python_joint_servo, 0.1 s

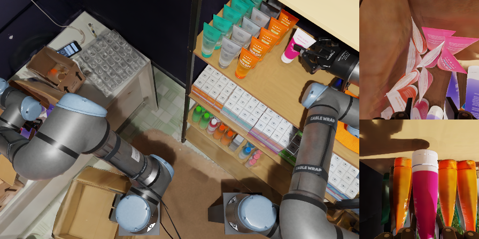R joints -115 -82 -111 -33 154 134, 478 -312 671, 65 69 -32, -74 68 -3, 25. L joints -29 -119 -101 -57 100 -107, 352 676 204, -21 -1 -98, 21 98 -5, 45. Camera -12 64 1463, 31 -1 -95, -1 -100 1
right.servo_j([-2.003, -1.435, -1.938, -0.576, 2.687, 2.347])
right.gripper.move(0.025)
left.servo_j([-0.505, -2.078, -1.757, -0.991, 1.747, -1.867])
left.gripper.move(0.045)

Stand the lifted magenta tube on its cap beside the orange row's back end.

right.servo_j([-2.012, -1.456, -1.923, -0.559, 2.687, 2.354])
right.gripper.move(0.000)
left.servo_j([-0.504, -2.082, -1.760, -0.984, 1.746, -1.868])
left.gripper.move(0.044)
